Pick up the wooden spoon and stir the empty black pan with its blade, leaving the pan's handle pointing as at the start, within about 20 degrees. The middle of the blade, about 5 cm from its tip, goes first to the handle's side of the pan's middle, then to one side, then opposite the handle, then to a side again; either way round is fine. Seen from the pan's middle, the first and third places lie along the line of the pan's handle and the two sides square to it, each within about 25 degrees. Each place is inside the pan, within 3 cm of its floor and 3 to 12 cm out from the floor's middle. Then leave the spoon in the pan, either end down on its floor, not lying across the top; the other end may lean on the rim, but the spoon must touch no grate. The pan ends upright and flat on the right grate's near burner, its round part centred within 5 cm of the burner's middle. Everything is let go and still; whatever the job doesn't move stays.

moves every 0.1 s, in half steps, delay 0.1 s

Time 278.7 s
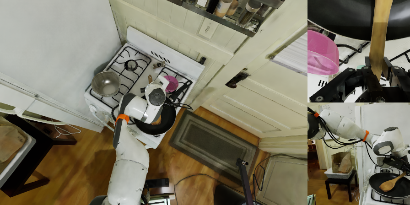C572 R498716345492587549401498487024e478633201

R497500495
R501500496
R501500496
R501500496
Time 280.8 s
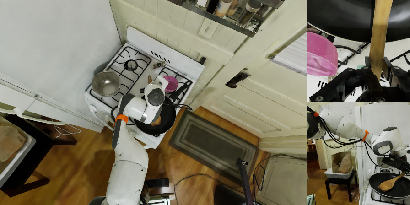C572 R498716344492587549401498488024e477633201

R500500503500500500523
R500500503500500500523
R500500503500500500515
R500500503500500500506
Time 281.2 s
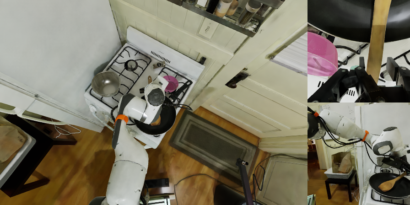C572 R498716344492587549401498488047e477633201

hold
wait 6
R501480498500500500509
R502458494500500500509
R503420484500500500526
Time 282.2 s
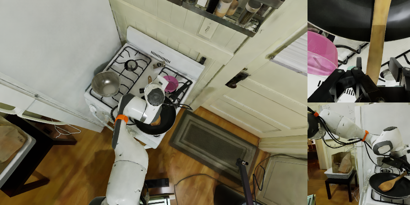C572 R498713345493587549401499487057e477631199

R504390474499500502520
R508372467499502502529
R509368463499502502519
R508410470499502502511
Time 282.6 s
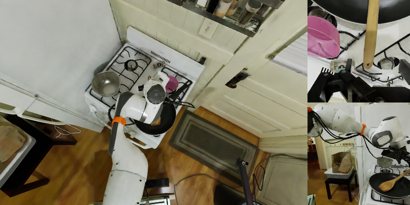C572 R498694341492586550401498487086e477628194

R504456480
R504492490
R504512495
R505514497
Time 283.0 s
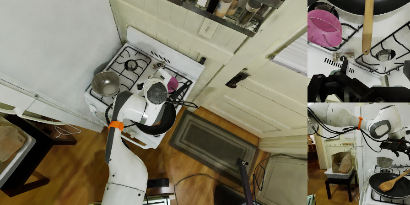C572 R498689340492586550401498487087e477626191

R505514497
R504512498
R503508500
hold
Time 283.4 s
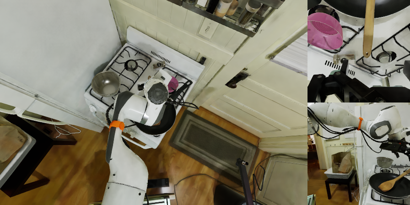C572 R499691339492587549401498488087e477626191

hold
R496498502
R496498502
hold
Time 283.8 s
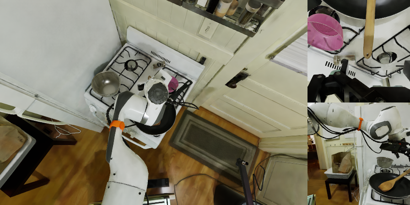C572 R499691339492587549401498488087e477626192

hold
hold
hold
hold
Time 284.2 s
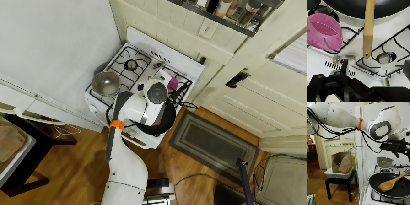C572 R499691339492587549401498488087e477626192

hold
hold
hold
hold
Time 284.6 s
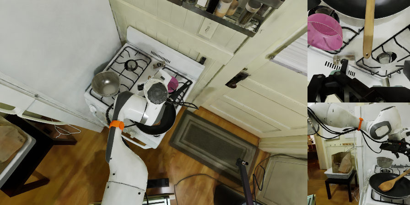C572 R499691339492587549401498488087e477626192

hold
hold
hold
hold
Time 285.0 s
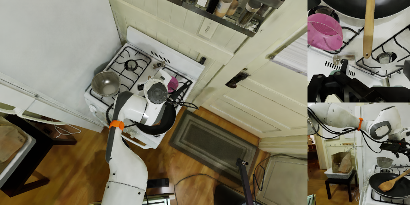C572 R499691339492587549401498488087e477626192

hold
hold
hold
hold
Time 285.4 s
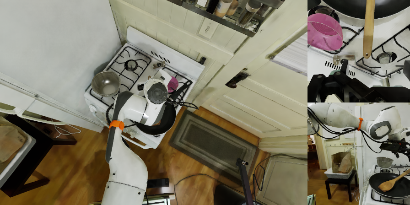C572 R499691339492587549401498488087e477626192

done
